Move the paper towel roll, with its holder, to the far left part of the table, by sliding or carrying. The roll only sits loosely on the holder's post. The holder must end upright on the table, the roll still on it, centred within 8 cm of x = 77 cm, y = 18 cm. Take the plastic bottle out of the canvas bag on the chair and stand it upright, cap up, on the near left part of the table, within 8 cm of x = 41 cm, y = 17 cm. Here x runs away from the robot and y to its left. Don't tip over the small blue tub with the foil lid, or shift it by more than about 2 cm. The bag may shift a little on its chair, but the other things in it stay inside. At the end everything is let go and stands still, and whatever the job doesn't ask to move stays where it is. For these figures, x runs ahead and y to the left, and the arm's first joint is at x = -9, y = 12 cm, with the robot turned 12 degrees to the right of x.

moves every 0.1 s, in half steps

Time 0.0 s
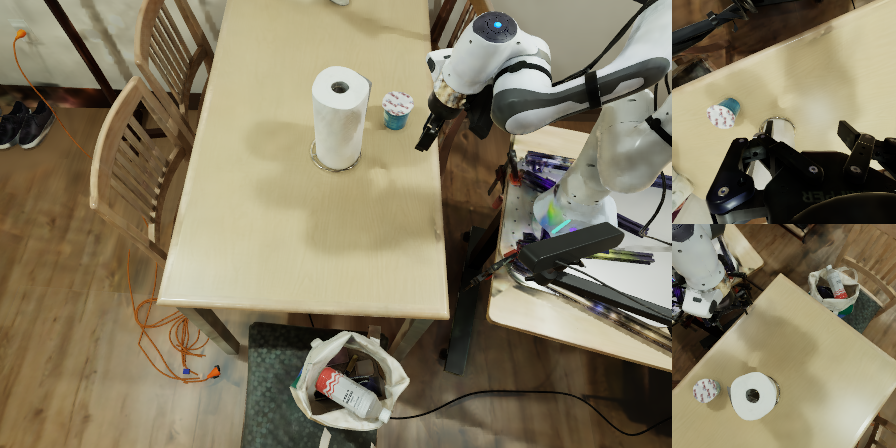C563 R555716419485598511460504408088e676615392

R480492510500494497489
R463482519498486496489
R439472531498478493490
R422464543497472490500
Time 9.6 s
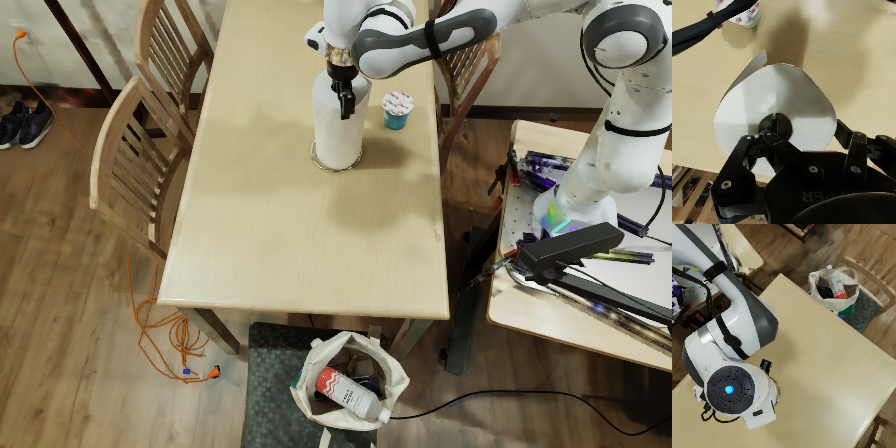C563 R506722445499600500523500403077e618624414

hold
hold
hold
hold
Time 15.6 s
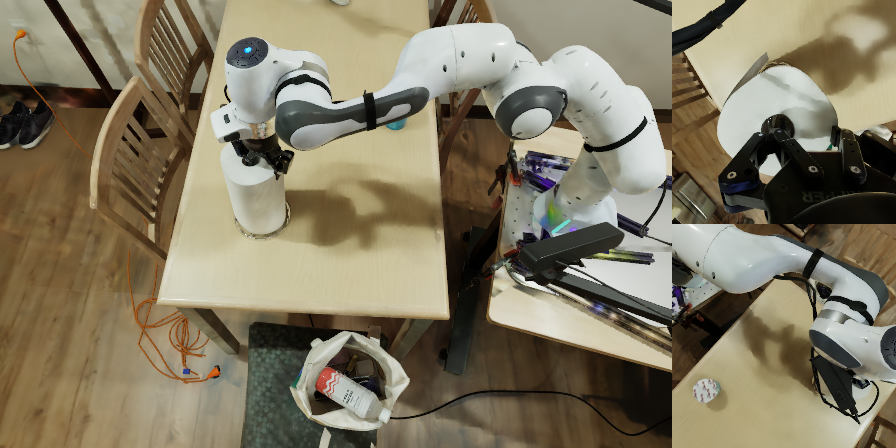C563 R462720396496600500592504461057e585658403

R502494501
R503494502
R504496501
R504496501
R504496501
R504498501
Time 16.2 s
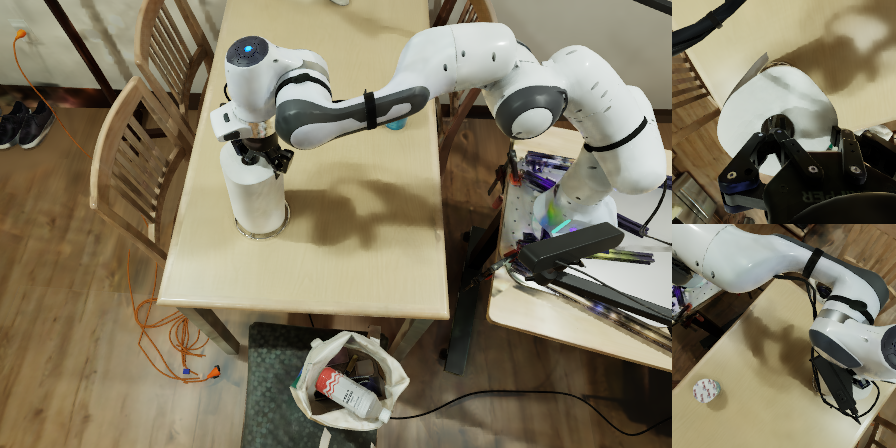C563 R462720396496600500592504461057e585658403

R504498501
R504500501
R504502501
R504504501
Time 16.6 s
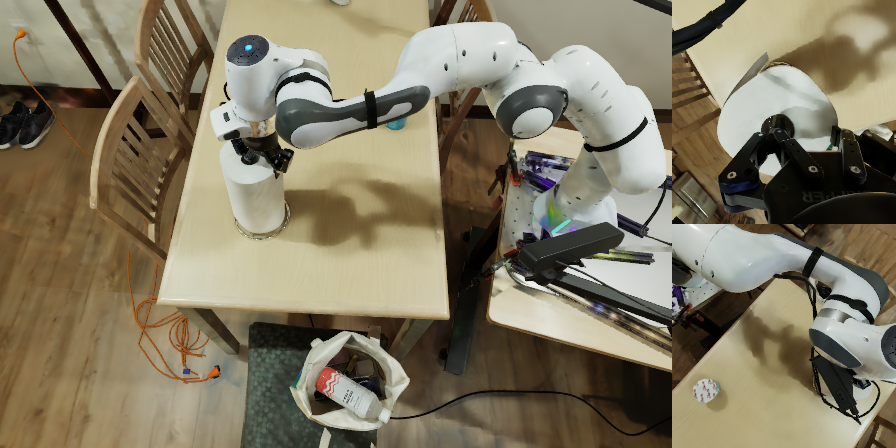C563 R462719396495600500592504461057e585658403

R504504501
R504504501
hold
hold
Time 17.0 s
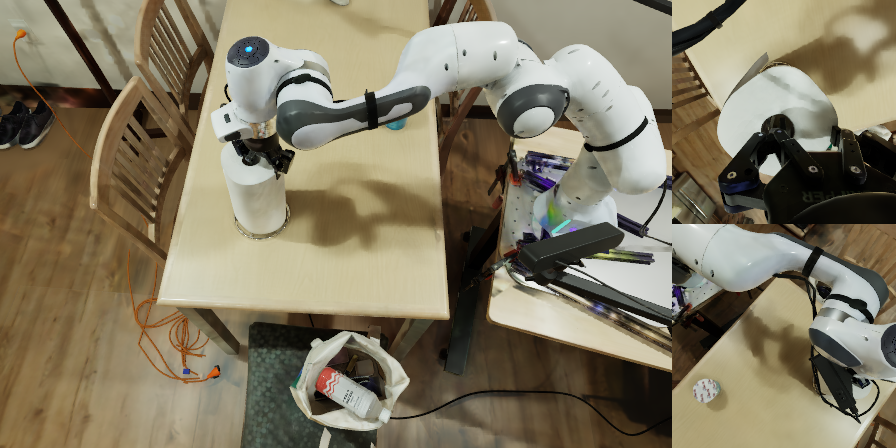C563 R463720395496600501592504461057e585657403

hold
hold
hold
hold
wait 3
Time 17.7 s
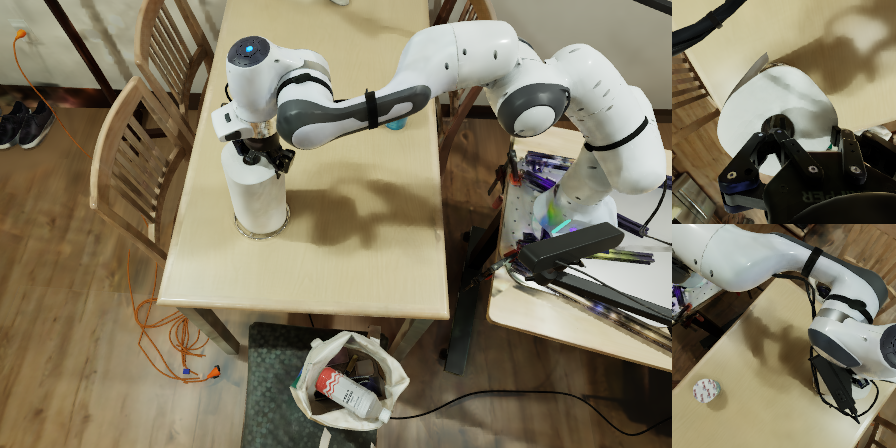C563 R463720396496600501592504461057e586657403

R498498499500500500514
R498498499500500500514
R498498499500500500514
R498500499500500500509
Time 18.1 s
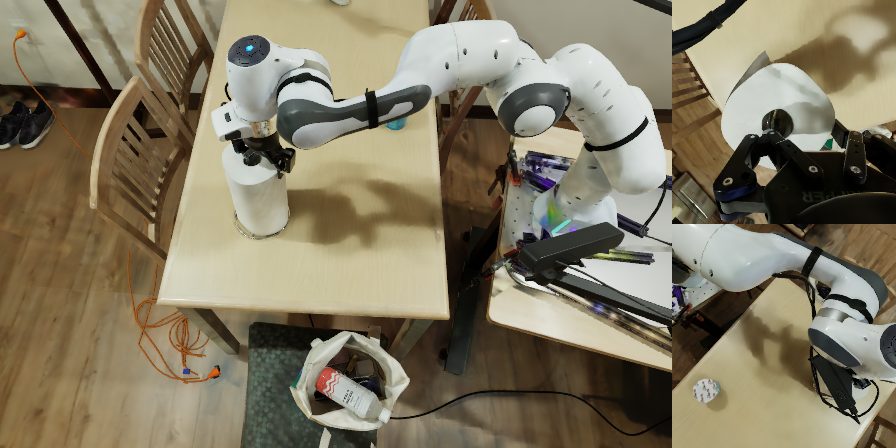C563 R463719396496600501592504461071e586657403

hold
R500506500
R500510500
R500510500
R500510500
R500510500
R500508500
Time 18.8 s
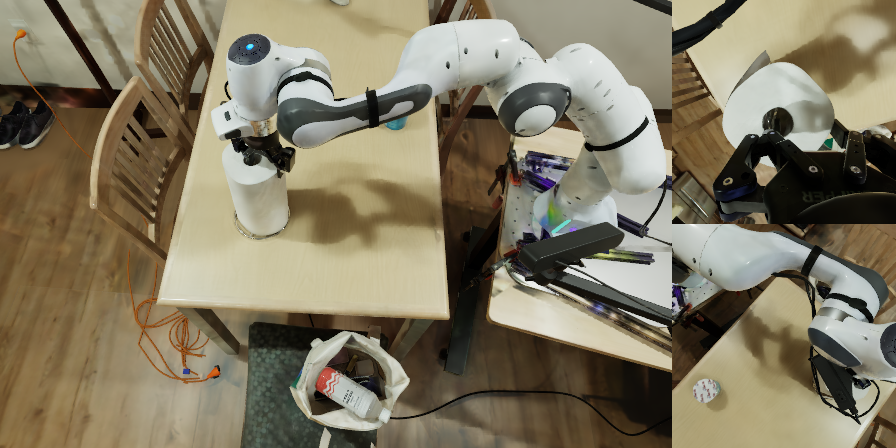C563 R463719396495600501592505461071e586657403

R498498499
R498486499
R497472498
R495462496
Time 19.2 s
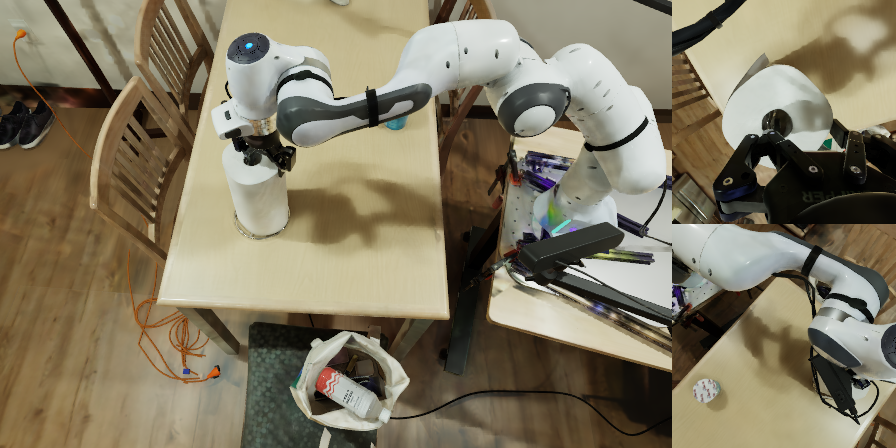C563 R463718396496600501592504461071e586657403

R512452484
R529448472
R549458452498512499500
R568464434500524497500
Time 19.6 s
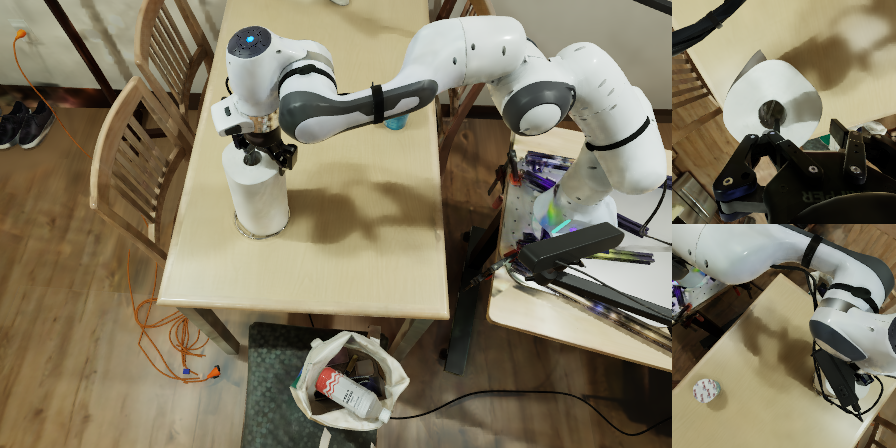C563 R465713393496600501591504458071e587654402

R566474440500526497500
R569484432499532494500
R573490430499536494500
R562494439498534496500
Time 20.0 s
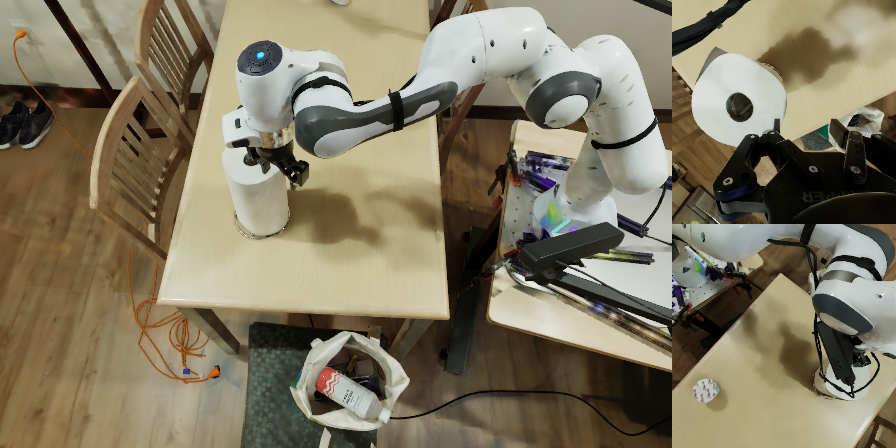C563 R474711383500600503583502445071e593646399

R563498434498536496500
R563500430497540498500
R555500441497534498500
R552512439497536498500
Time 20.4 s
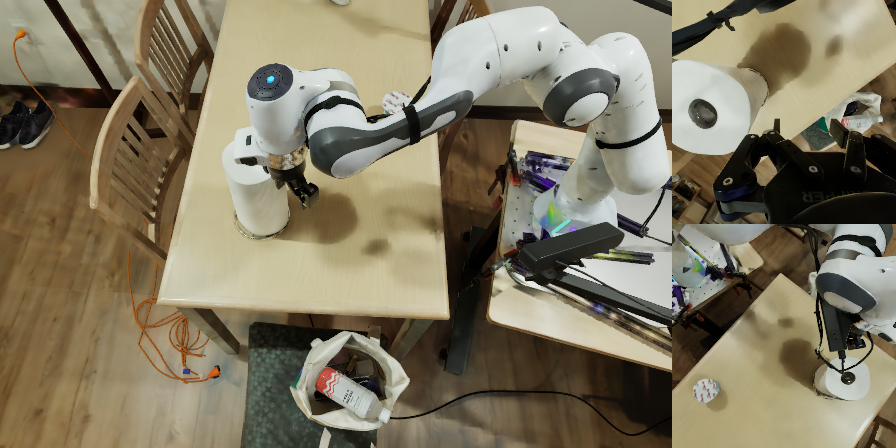C563 R481713373503600503572500431071e596641396

R550522435498540496500
R538520446497534498500
R534532443497536498500
R528538441497538498500
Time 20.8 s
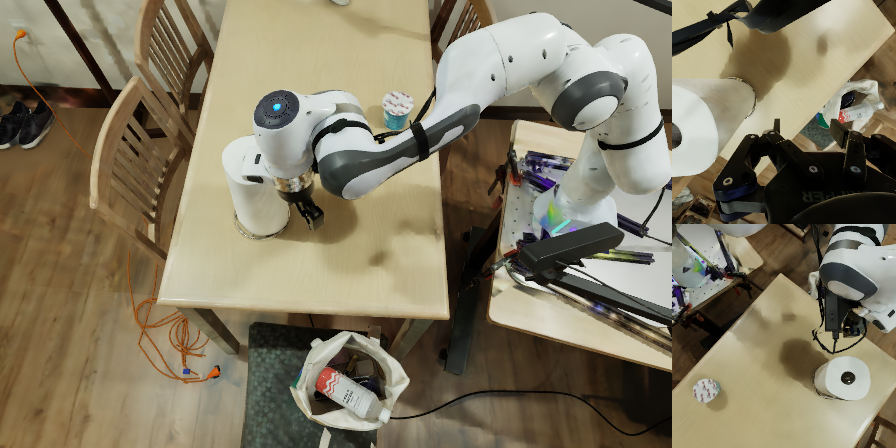C563 R486718365506600503559499419071e597640393

R523536447497536498500
R521542443497536498500
R517550435497540498500
R512548441496536499500
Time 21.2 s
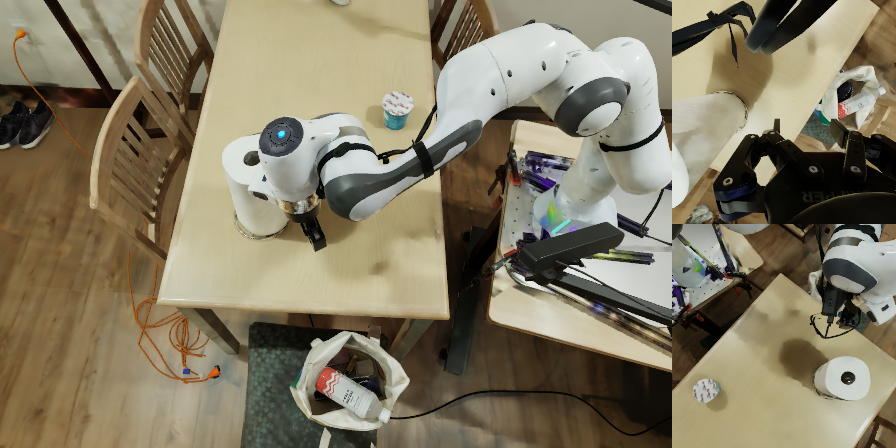C563 R489724357509600503543499410071e597641390

R510556437497536498500
R511560433497540498500
R508550440497536498500
R508554436494538498500
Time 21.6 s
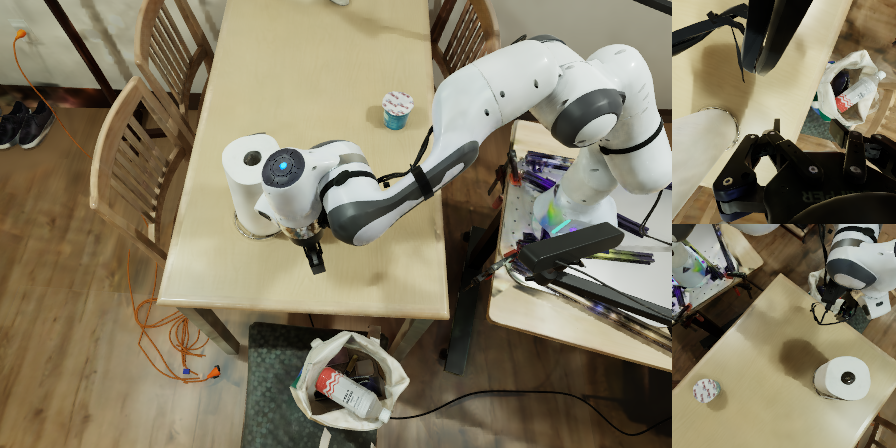C563 R492732350511599502528499404071e596643387

R509556432495540496500
R508548440494536498500
R508552436497536498500
R507556432497540498500
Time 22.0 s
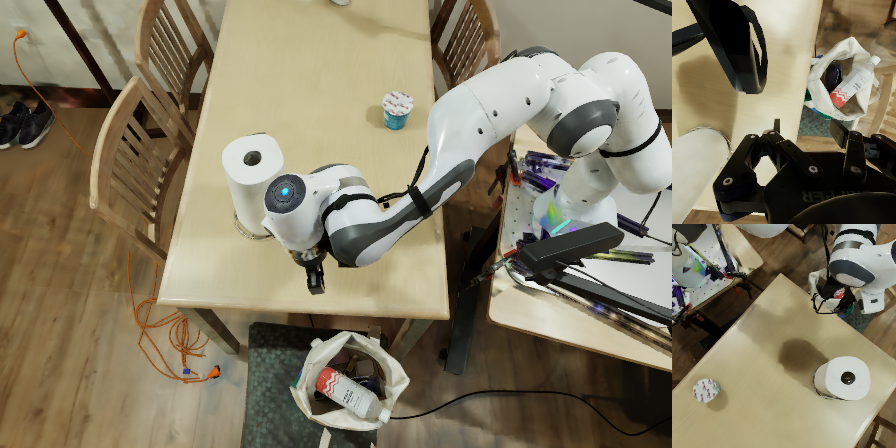C563 R494741340514599500508499400071e594647384

R506548439497536498500
R505552434497538498500
R505554431495540496500
R500546437494536498500
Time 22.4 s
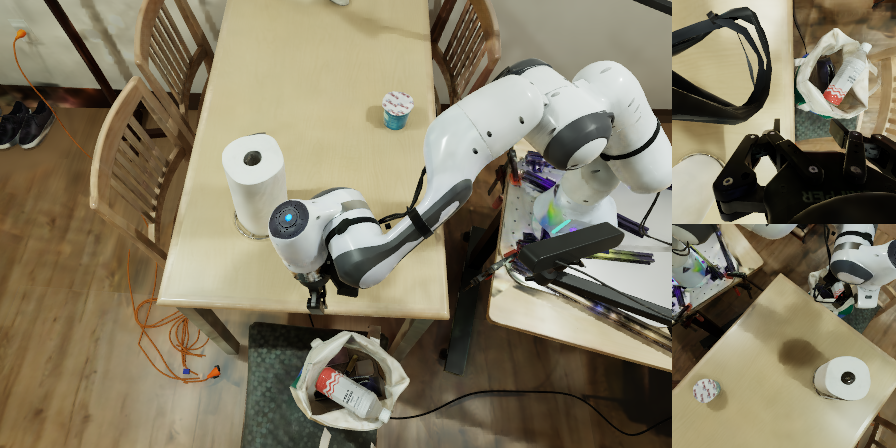C563 R497749333516599498492499400071e593650381

R501550433496536499500
R499554429497538498500
R499552429497536498500
R498556423496534499500
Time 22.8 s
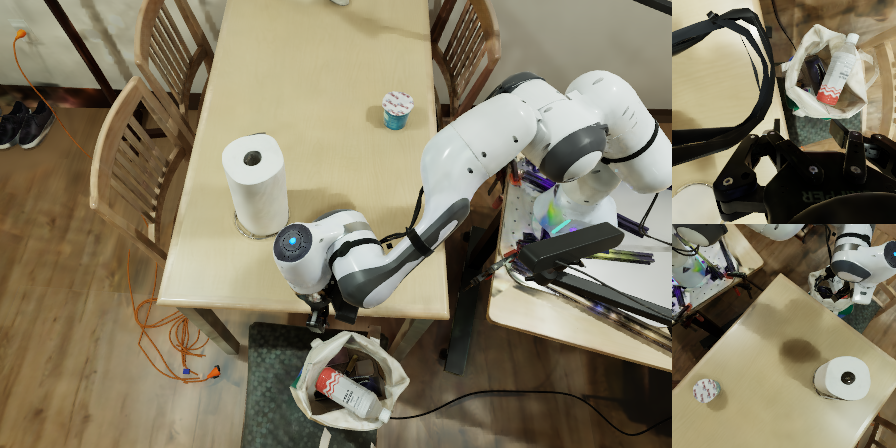C563 R500757325517598496475500403071e591654377

R497560422496530499500
R498564420496530499500
R493546440496522499500
R494546438494518501500
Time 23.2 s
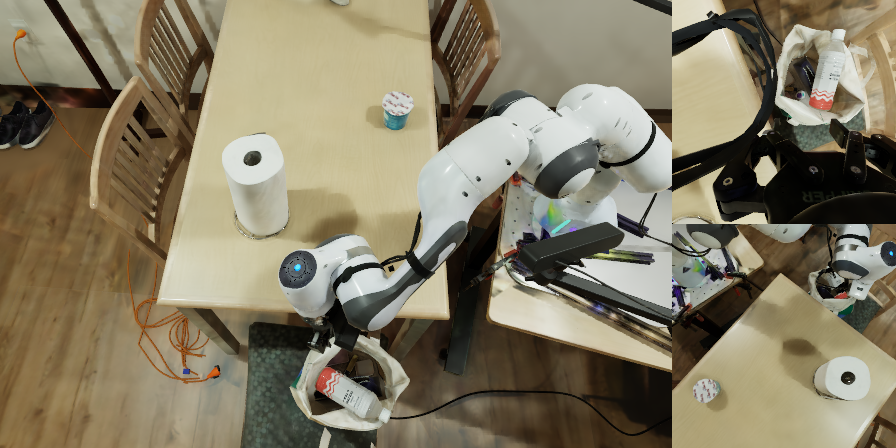C563 R502768315518598494462501408071e590661372

R494548435494516501500
R496556426494518501500
R493544440494514501500
R494550435494512501500
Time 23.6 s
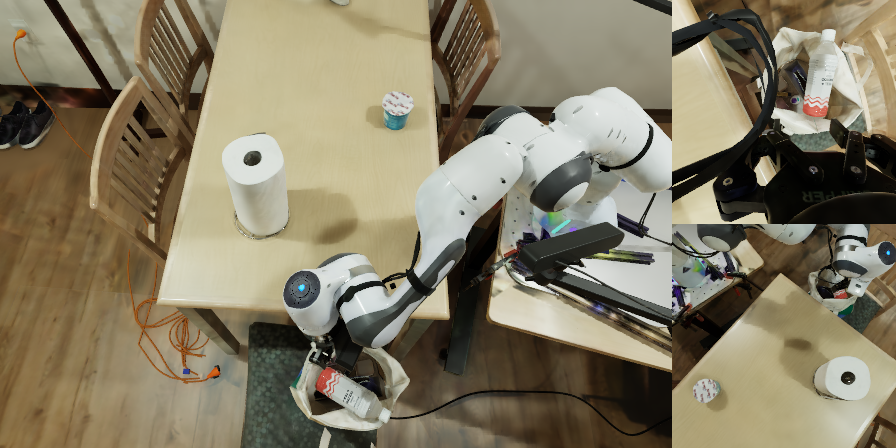C563 R504775307519598493457502410071e589667368

R494552432496512502500
R496558426496512502500
R493546437496510502500
R492544441496510502500
